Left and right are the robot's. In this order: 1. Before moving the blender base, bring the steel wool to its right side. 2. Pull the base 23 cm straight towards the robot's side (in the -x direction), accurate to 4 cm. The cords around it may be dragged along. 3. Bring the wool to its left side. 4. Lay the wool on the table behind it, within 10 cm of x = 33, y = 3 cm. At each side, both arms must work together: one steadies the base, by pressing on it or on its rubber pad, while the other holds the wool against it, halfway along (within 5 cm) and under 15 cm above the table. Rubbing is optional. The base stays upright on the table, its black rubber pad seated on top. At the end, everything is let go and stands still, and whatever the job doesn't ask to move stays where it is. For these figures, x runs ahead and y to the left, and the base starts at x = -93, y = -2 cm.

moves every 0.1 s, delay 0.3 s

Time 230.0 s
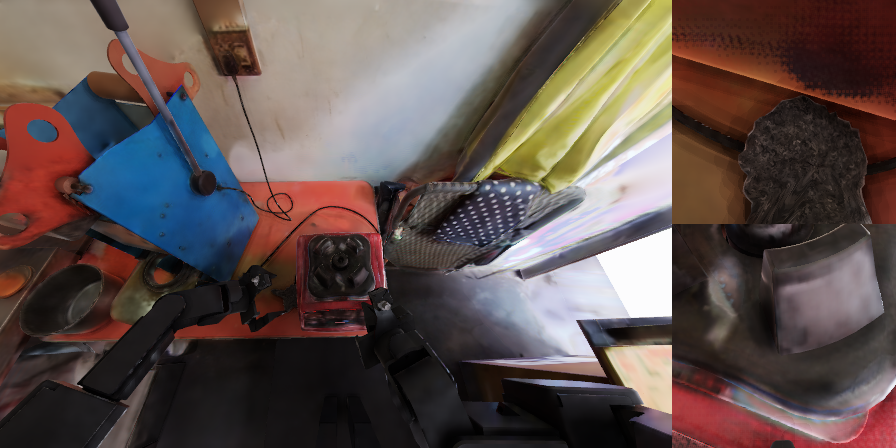C560 R517616267468565569592503539000e602601231 L466650280565571527538500407098e399587207

R509511500499499495500 L500500495
R508511500499499495500 L499500496
R509511499499499495500 L499500497
R509511499499499495500
R509511499499499495500
R509511499499499495500
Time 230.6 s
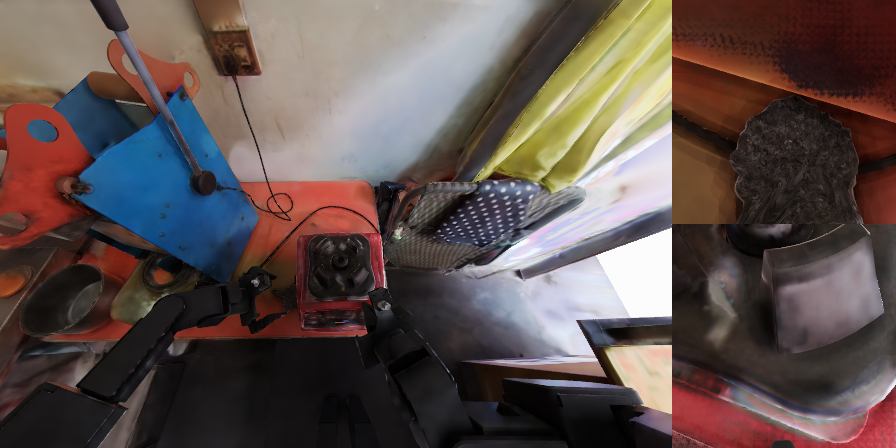C560 R517616267468566569592503539000e602601231 L466650279566571526538500407099e399586206

R509511499499499495500
R509511499499499495500 L502502501500499499500
R509511500499499495500 L504504501501499498500
R509511500499499495500 L508509501501498497500
R509511499499499495500 L510513500500497497500
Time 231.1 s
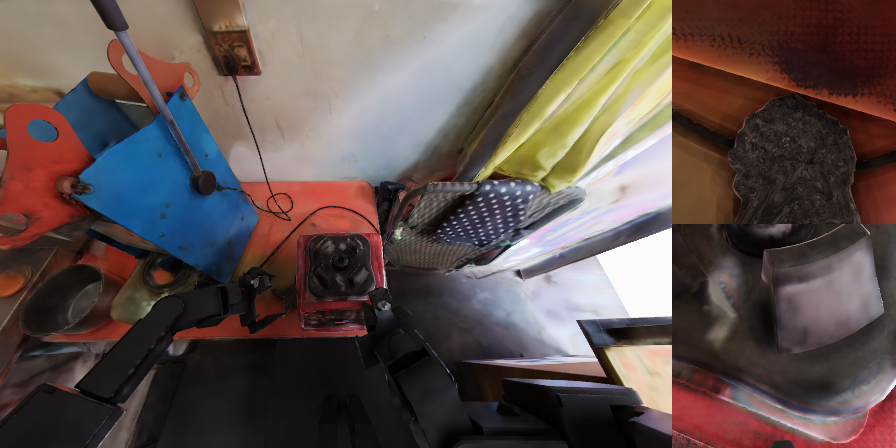C560 R517616267468566569592503539000e602601231 L466650278566571526538500407099e399586206

R509511499499499495500 L512515500500497497500
R509511499499499495500 L511515498499497497500
R509511499499499495500 L509513498499498498500
R509511499499499495500 L506511497
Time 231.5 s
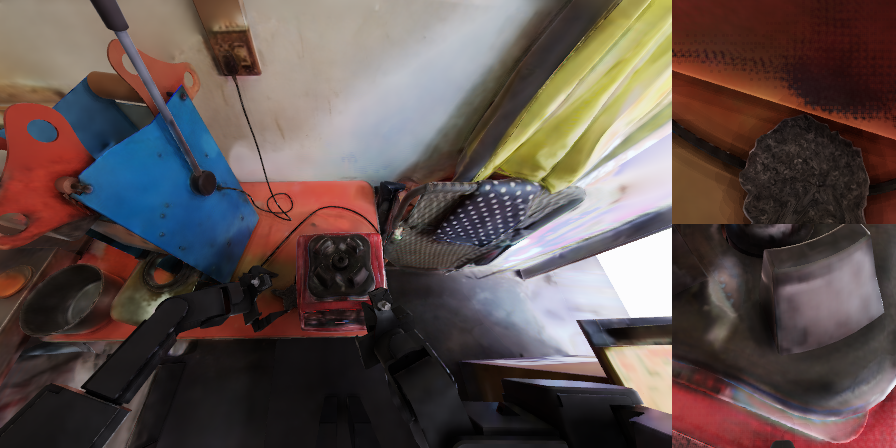C560 R517616267468566569592503539000e602601231 L468651280568567531540502408099e401588206

R509511500499499495500 L507510497499499498500
R509511500499499495500 L507510499
R509511499499499495500 L508512498499498498500
R509511499499499495500 L509511499
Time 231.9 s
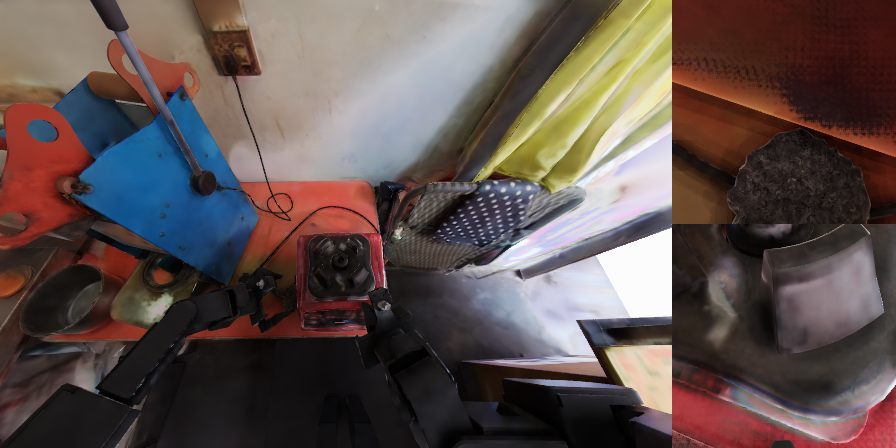C560 R517616267468566569592503539000e602601231 L470653281569564533542502409099e403590205

R509511499499499495500 L506509498
R509511499499499495500 L505507498
R509511499499499495500 L503506499
R509511500499499495500 L503506499
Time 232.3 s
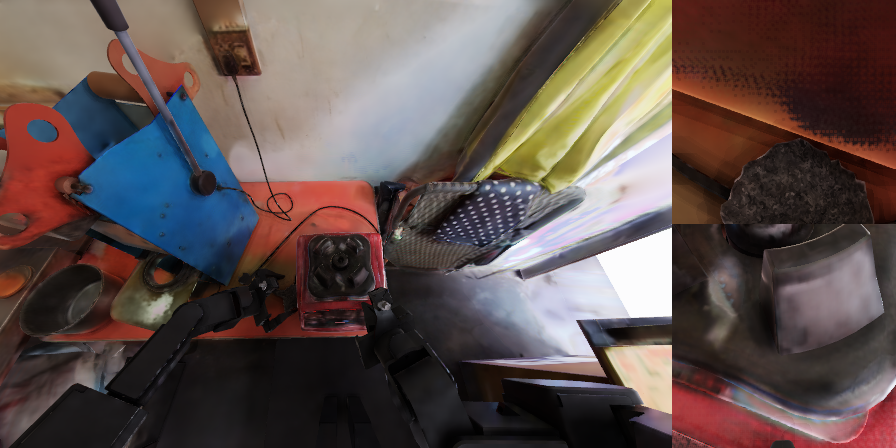C560 R517616267468566569592503539000e602601231 L472655281570563535544501410099e405591205

R509511500499499495500 L503505499
R509511499499499495500 L503505499
R509511499499499495500 L503503500
R509511499499499495500 L501502501
R509511499499499495500
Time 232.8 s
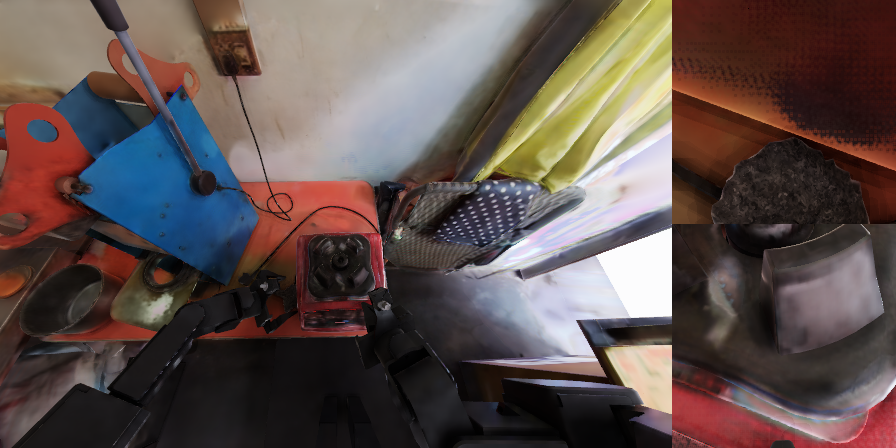C560 R517616267468566569592503539000e602601231 L472656280570563534544501410099e405591205

R509511499499499495500
R509511500499499495500
R509511500499499495500
R509511499499499495500 L499502501500500502500
R509511499499499495500 L498504500501499504500
R509511499499499495500 L498506500501499506500
R509511499499499495500 L499505498501500506500
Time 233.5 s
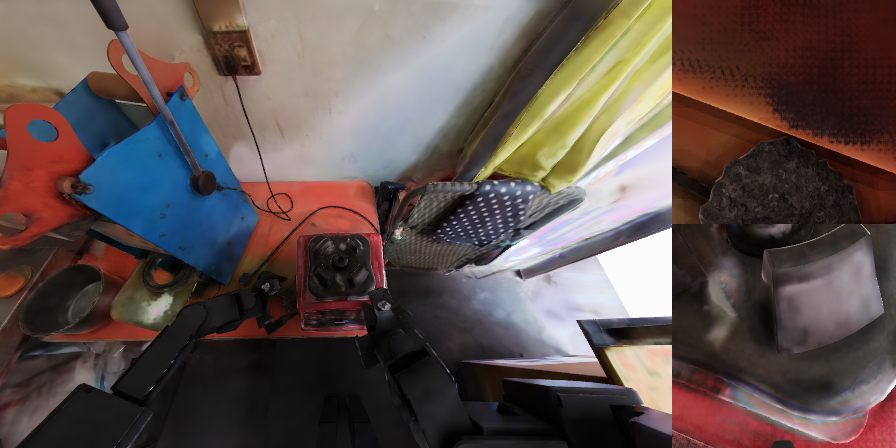C560 R517616267468566569592503539000e602601231 L473657280569564534544500410099e406592205

R509511499499499495500 L500503498501501505500
R508511499499499495500 L501503497
R509511500499499495500 L502503497501501501500
R509511500499499495500 L502504498
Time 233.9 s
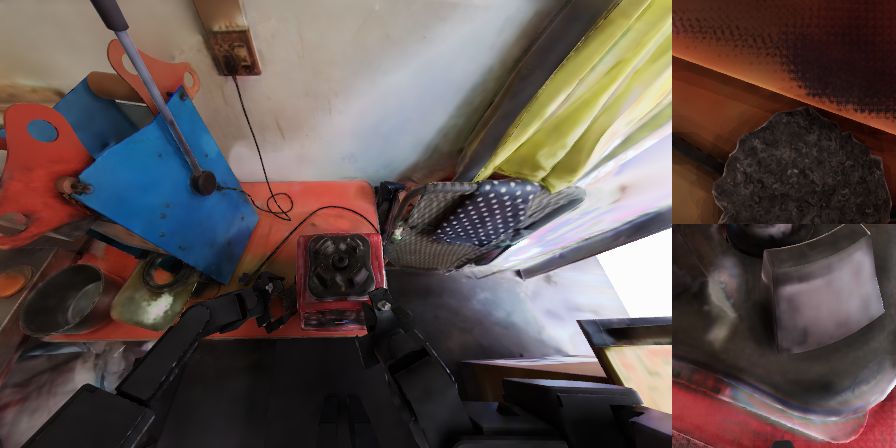C560 R517616267468566569592503539000e602601231 L471660280563569535545505411099e406592205

R509511499499499495500 L503504498
R509511499499499495500 L501503499
R508511499499499495500 L500502499
R509511499499499495500
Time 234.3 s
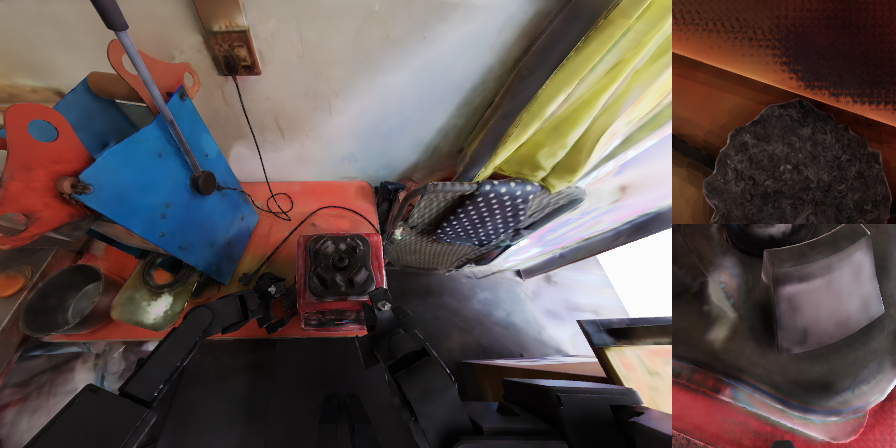C560 R517616267468566569592503539000e602601231 L471661280562570535543507410099e407592205

R509511500499499495500
R508511500499499495500
R509511499499499495500
R509511499499499495500
R509511499499499495500
R508511499499499495500 L500501499
R509511499499499495500 L500502500
R509511500499499495500 L500503500
R509511500499499495500 L500504500
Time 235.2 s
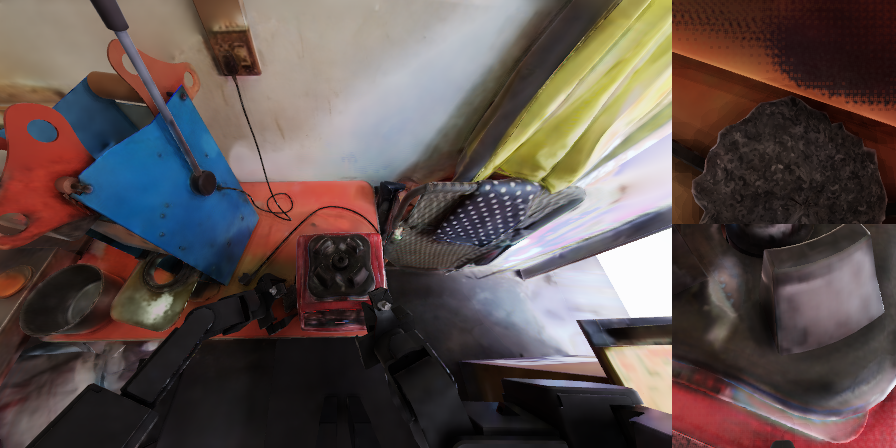C560 R517616267468566569592503539000e602601231 L471662280562570535544507410099e407593205

R509511499499499495500 L500503500
R509511499499499495500 L500503500
R508511499499499495500 L500503500500500501495
R509511499499499495500 L500503500500500501495
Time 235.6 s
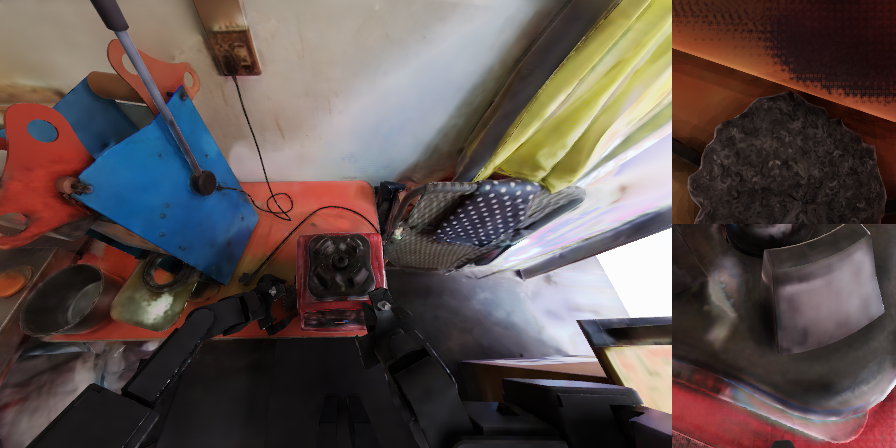C560 R517616267468566569592503539000e602601231 L471663279562570535544507410099e407593205

R509511499499499495500 L500503500500499501494
R508511500499499495500 L499503501500499501494
R508511500499499495500 L499503502500499501494
R508511499499499495500 L498502503500499501494
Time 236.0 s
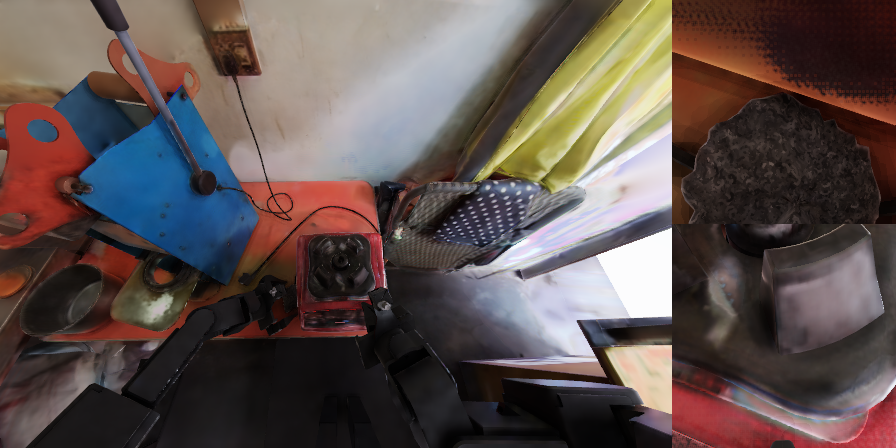C560 R517616267468566569592503539000e602601231 L472663279563570535543506410094e407593205

R509511499499499495500 L498502503500498501494
R508511499499499495500 L497502503500498501494
R508511500499499496500 L498502503501498501494
R508511500499499496500 L497502504501498501494
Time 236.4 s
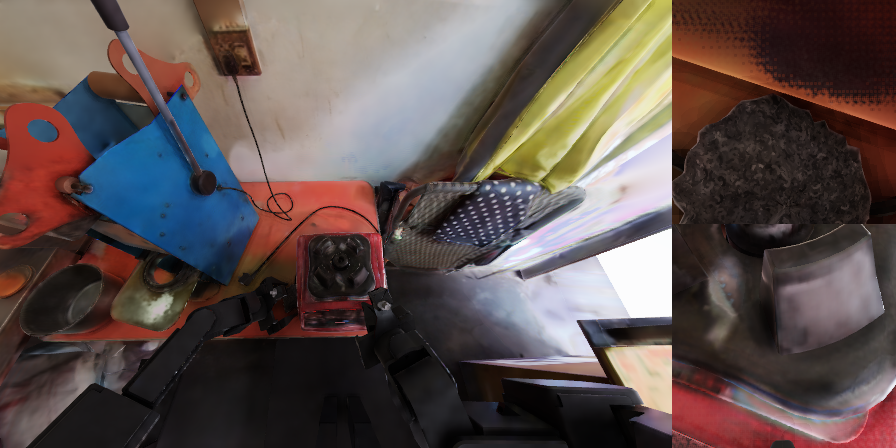C560 R518616267469566569592503539000e602601231 L472663278563570534542506410086e407593205

R509511499499499495500 L498502502500499501494
R509511498499499495500 L498502502500499501494
R508511499499499495500 L497502502500499501494
R508511500499499495500 L497502503500499501494
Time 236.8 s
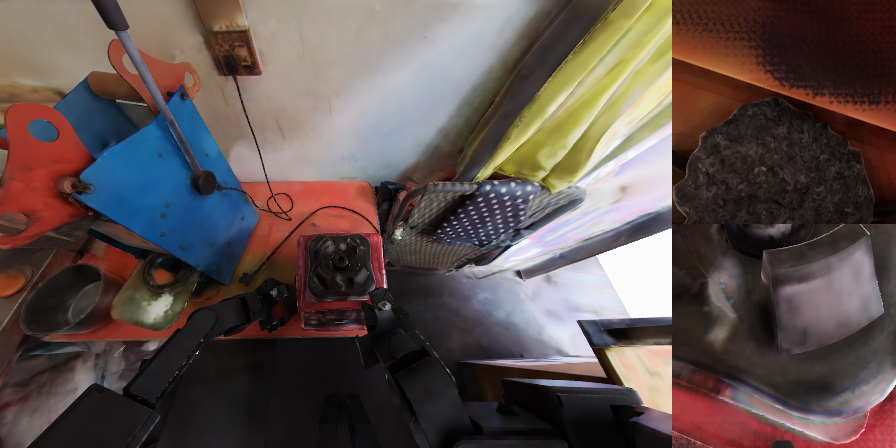C560 R517616267468565569592504539000e602601231 L472663279563570534543506410078e407593205

R508511500499499495500 L496502503501498501494
R508511499499499495500 L496502504501498501494
R508511499499499495500 L496500502501499501494
R508511499499499495500 L496500503500499501494
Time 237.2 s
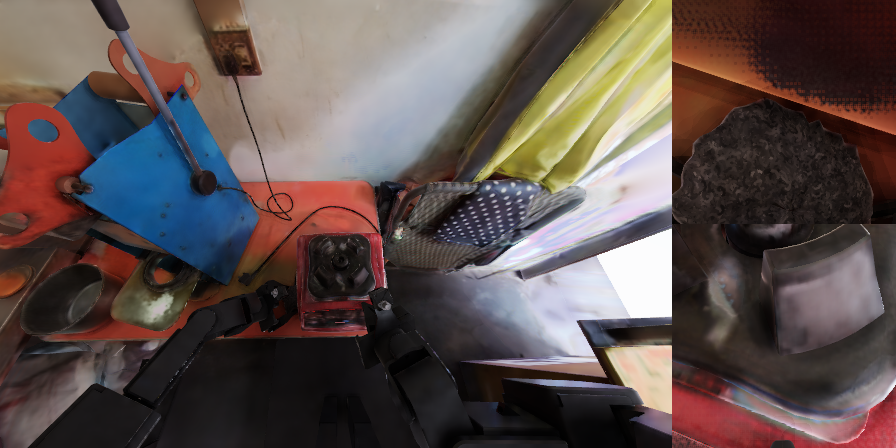C560 R518616267468565569592504539000e602601231 L473663278563570534542506410070e407593205

R508511500499499495500 L496500502500499501494
R508511500499499495500 L496500503501499501494
R508511499499499495500 L495500502501499501494
R508511499499499495500 L496499502501499501494
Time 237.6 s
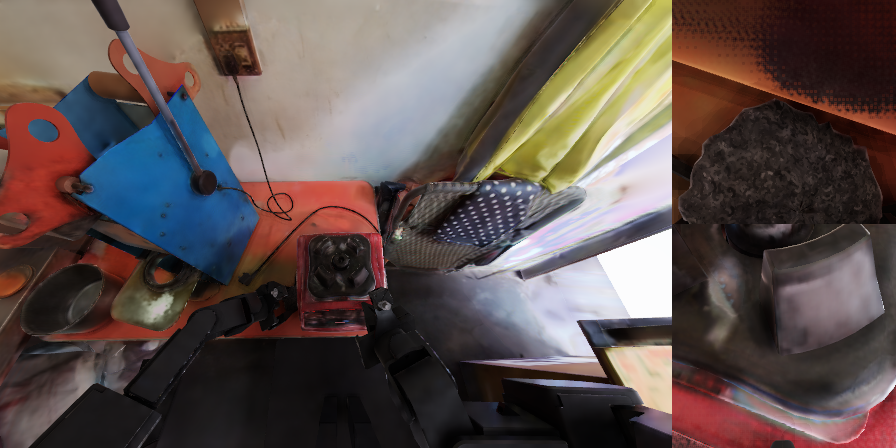C560 R518616267468566569592504539000e602601231 L473663278563570534543506410061e408593205

R508511500499499495500 L496499502500499501495
R508511500499499495500 L497500501500500501495
R508511499499499495500 L497499501500500500507
R508511499499499495500 L497500501
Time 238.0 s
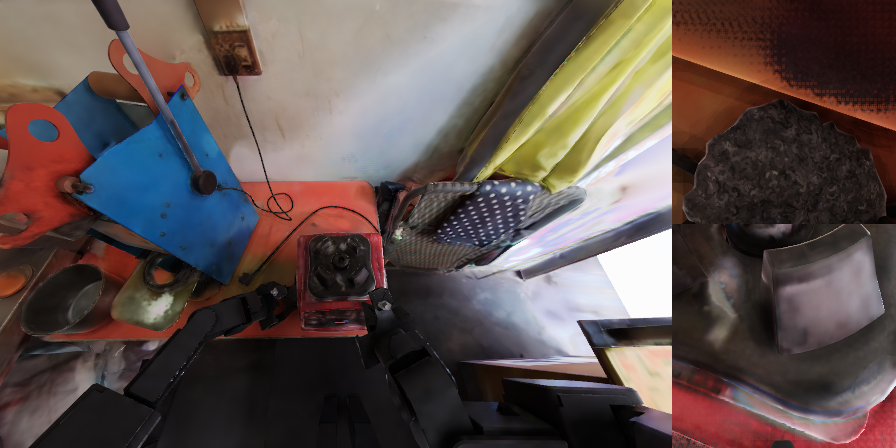C560 R518616267468566569592503539000e602601231 L472663279562570535543506410057e408593205

R508511500499499495500
R508511500499499495500
R508511500499499495500
R508511499499499495500
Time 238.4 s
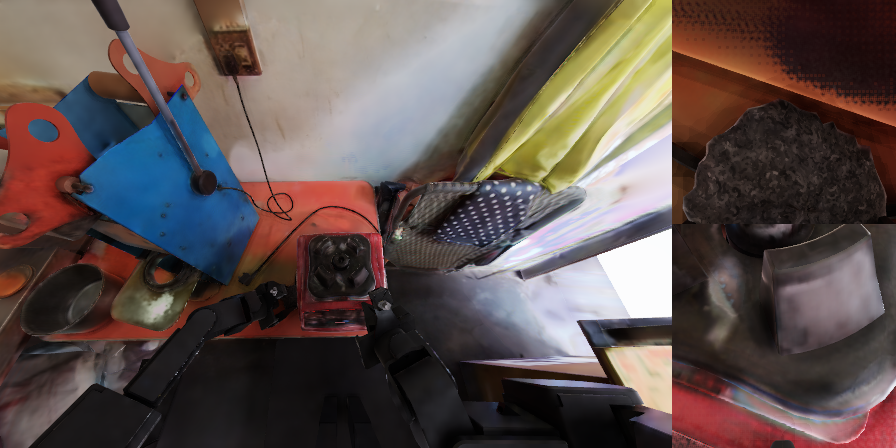C560 R518616267468566569592503539000e602601231 L472663279562570535544506410057e408593205

R508511499499499495500
R508511499499499495500
R508511500499499495500 L500499499
R508511500499499495500 L500498499501501499500
R508511500499499495500 L499495500501503498500
R508511499499499495500 L496494500501505499500
R508511499499499495500 L494494501502505499500
R508511499499499495500 L496493504503504498500
R508511500499499495500 L498495505502503499500
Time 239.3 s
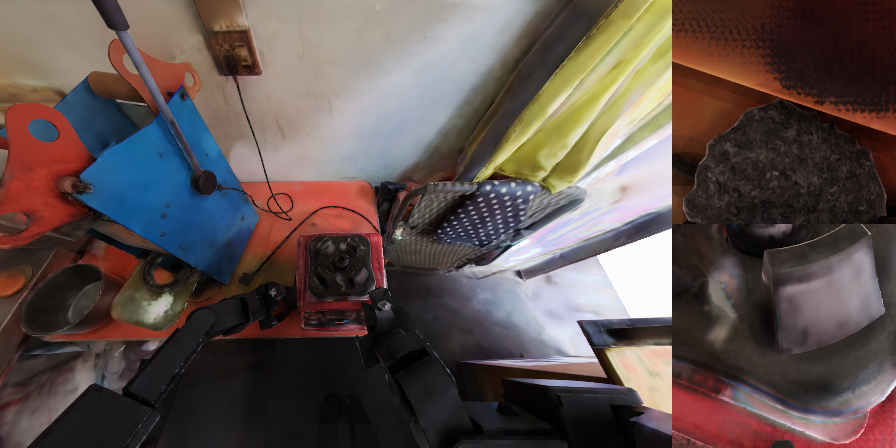C560 R518616267468566569592503539000e602601231 L472662279564568534542505409057e407593205

R508511500499499495500 L499498503
R508511500499499495500 L500498503
R508511499499499495500 L500498503
R508511499499499495500 L500498503
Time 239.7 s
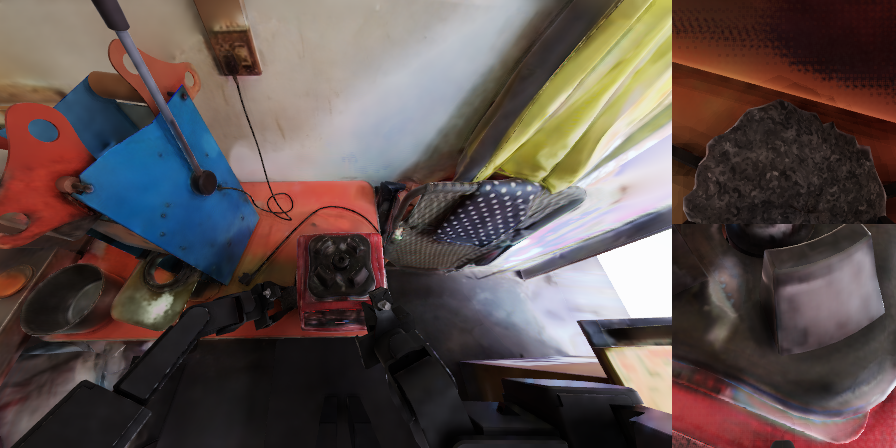C560 R518616267468566569592503539000e602601231 L471661278567566532538506408057e405591206

R508511499499499495500 L500498503
R508511500499499495500 L500498503
R508511500499499495500 L500499502
R508511499499499495500
R508511499499499496500
R508511499499499496500
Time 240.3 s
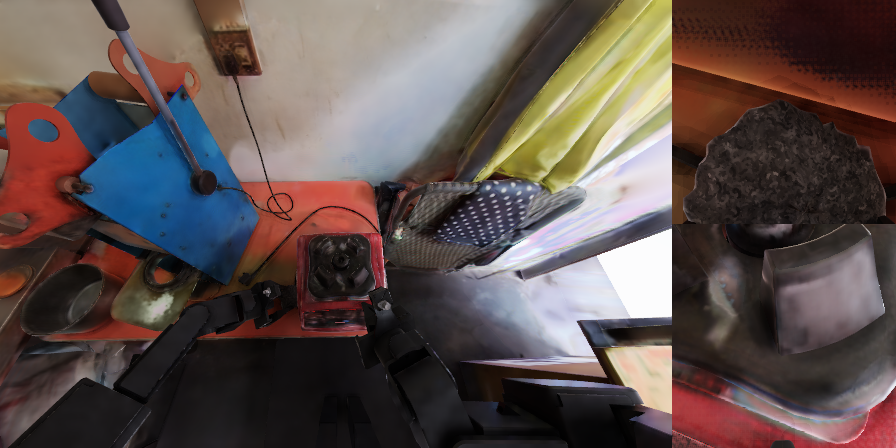C560 R518616267469566569592503539000e602601231 L471660279567566532538506408057e404591207

R508511499499499495500
R509511499499499495500 L501499500
R509511500499499495500 L502499500
R508511500499499495500 L503500500
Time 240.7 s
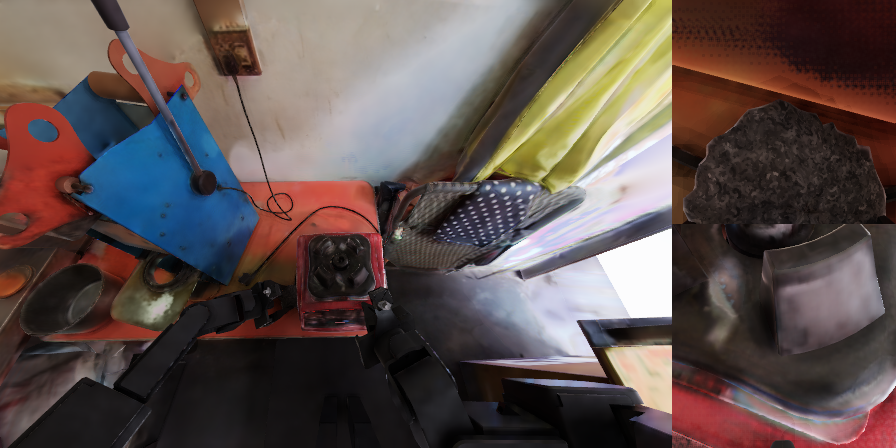C560 R517616267468565569592504539000e602601231 L471660279567566532538507408057e404591207

R508511499499499495500 L505500500
R509511499499499495500 L506500500
R509511500499499495500 L507499500
R508511500499499495500 L507498501
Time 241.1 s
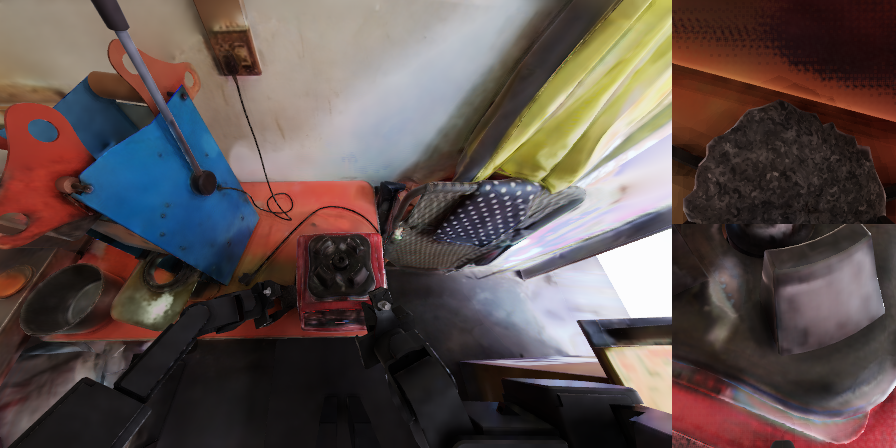C560 R517616267468566569592503539000e602601231 L471661279567567532538506408057e404591207

R509511499499499495500 L507498501
R508511499499499495500 L507497501
R508511499499499495500 L507497501
R509511500499499495500 L507497501
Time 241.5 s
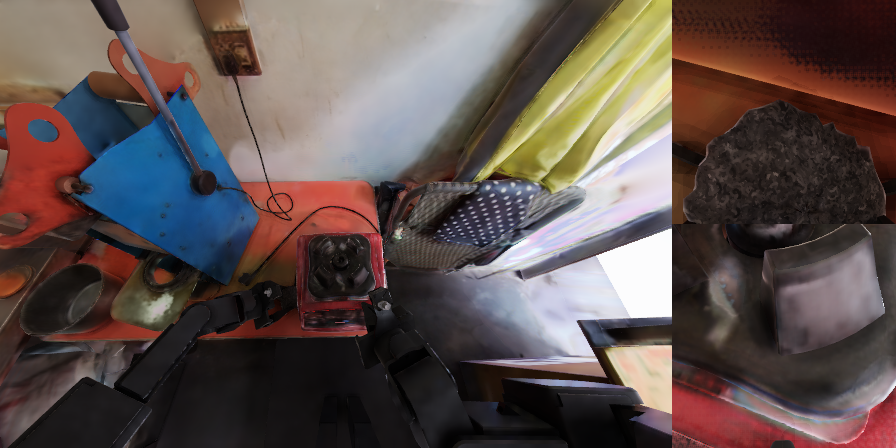C560 R517616267468566569592503539000e602601231 L470661279566568531537506407057e404591207

R509511500499499495500 L507497501
R509511499499499495500 L506497501
R509511499499499495500 L503498501
R509511499499499495500
R509511500499499495500
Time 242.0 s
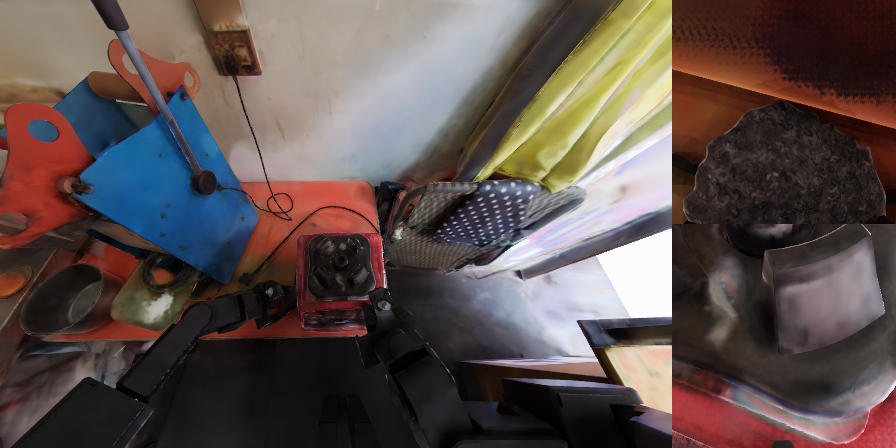C560 R517616267468566569592503539000e602601231 L472661279567567532537506407056e405591207

R509511500499499495500
R509511499499499495500
R509511499499499495500
R508511499499499495500
R509511500499499495500
R509511500499499495500
R509511499499499495500
R509511499499499495500
R508511499499499495500
R509511500499499495500
R509511500499499495500
R509511499499499495500 L500501500
R509511499499499495500 L501501500
R509511499499499495500 L502501500
R509511499499499495500 L502501500
R508511500499499495500 L502501499
R509511500499499495500 L502501499
R509511499499499495500 L502501499
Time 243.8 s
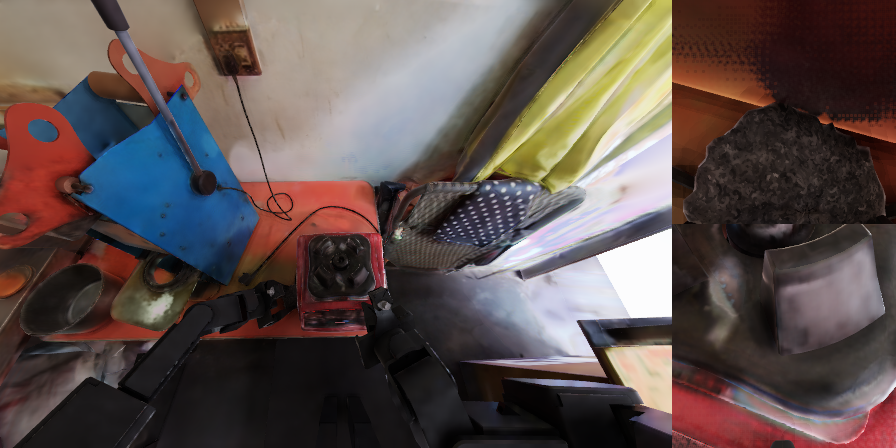C560 R517616267468566569592503539000e602601231 L473660279567567532538507408056e405592207

R509511499499499495500 L502501499
R509511499499499495500
R509511499499499495500
R509511500499499495500
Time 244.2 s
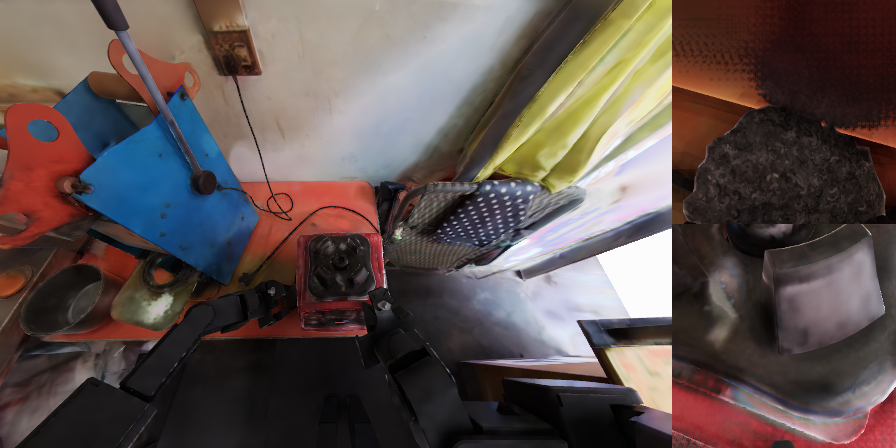C560 R517616267468566569592503539000e602601231 L473661279567567532538506408056e406592207

R508511500499499495500
R509511499499499495500
R509511499499499495500
R509511499499499495500
R508511499499499495500
R509511500499499495500
R509511500499499495500
R509511499499499495500
R509511499499499495500
R508511499499499495500
R509511500499499495500
R509511500499499495500
R509511499499499495500
R509511499499499495500
R509511499499499495500
R508511500499499495500 L501501500
R508511500499499495500 L502501500
R509511499499499495500 L503501500
R509511499499499495500 L503501500
R508511499499499495500 L502501499
R509511499499499495500
R509511500499499495500
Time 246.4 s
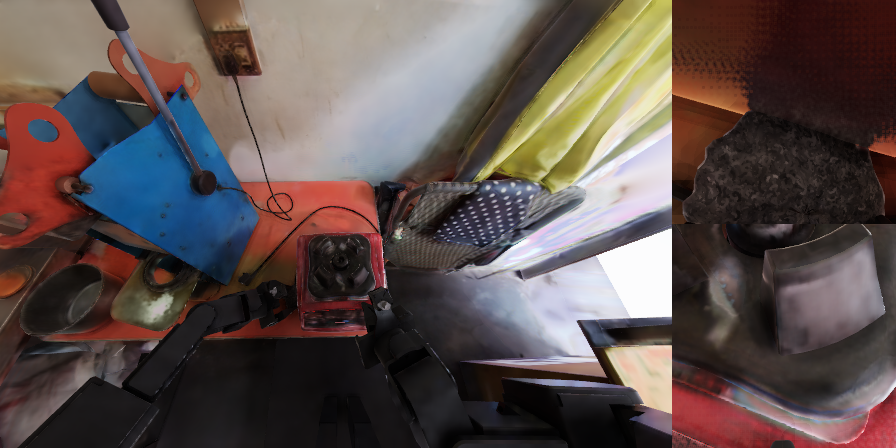C560 R517616267468566569592503539000e602601231 L474661279567567532538507408056e406592207

R509511499499499495500
R508511499499499495500
R509511499499499495500
R508511500499499495500
R509511500499500495500
R509511499499499495500
R508511499499499496500
R508511499499499496500
R508511499499499495500
